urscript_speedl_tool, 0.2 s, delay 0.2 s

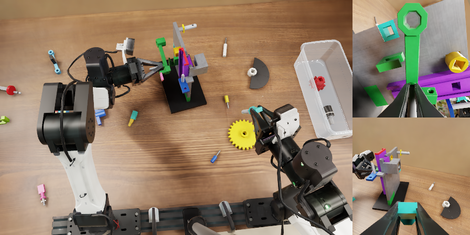R 194 651 275, -41 15 90, 91 0 42, 18. L -59 757 469, 95 7 31, 16 -95 -28, 7. Camera 891, -1 93 37, 100 1 0

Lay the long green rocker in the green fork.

speedl(in_tool([0.000, 0.000, 0.000, 0.00, 0.00, 0.00]), a=5) # right
rq_move(255) # right
speedl(in_tool([0.002, 0.004, 0.026, -0.09, 0.02, -0.01]), a=5) # left
rq_move(255) # left
